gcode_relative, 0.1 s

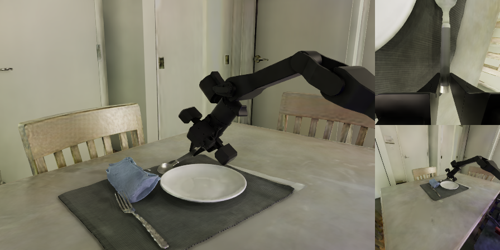R 637 -120 40, 61 3 -79, 79 9 61, 11. Camera 99 504 320, 65 -72 -24, -74 -67 0

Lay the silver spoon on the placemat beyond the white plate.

G91 G1 X0.0 Y-0.1 Z1.4 A0.0 B0.0 C0.0 S23.5
